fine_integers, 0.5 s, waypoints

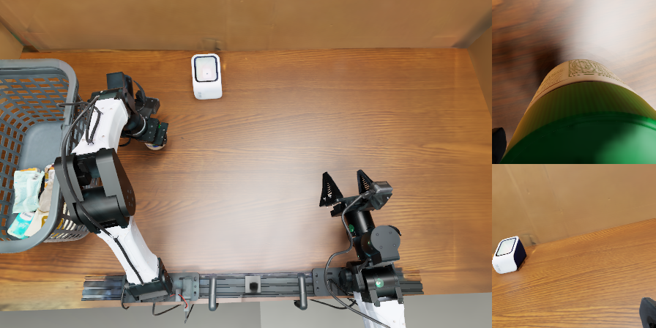R 245 -217 181, 99 16 -6, 13 -93 -33, 99. L 419 300 54, 11 -6 -99, -19 -98 3, 87. Camera 37 40 896, 32 -3 -95, -3 -100 2
24464,-21714,18051,-20545,1872,-18904,9920,41872,30018,5415,30760,-2952,1792,8718

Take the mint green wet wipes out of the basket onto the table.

24462,-21715,18077,-20538,1871,-18913,9920,40795,30252,19887,31258,-2834,3260,8826
